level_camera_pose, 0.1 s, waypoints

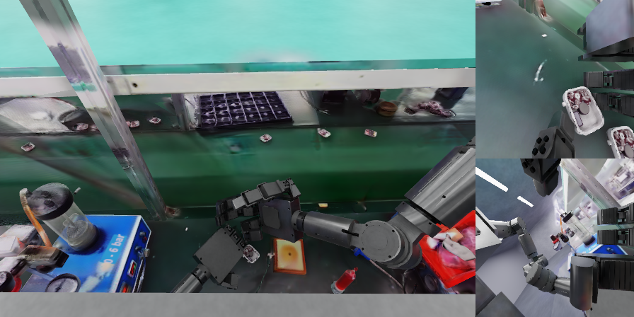R -16 462 249, -90 -36 -25, 40 -91 -14, 73, tips -59 -51 145, -79 -134 144, -56 -154 142, -6 -90 64. L -47 734 249, -22 97 11, 27 -5 96, 32, tips -57 89 123, -64 135 124, -35 144 124, -11 105 32. Base. Camera 755, 0 75 66, 100 0 0
R496615312410464475540409486073t500500500i500500500m500500500r500500500 L488684312478597511527495596032t500500500i500500500m500500500r500500500 B500500500

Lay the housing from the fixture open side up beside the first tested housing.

R496615312410465474540409485076t500499499 L488684312478597511527496596030m500499500 B500500499
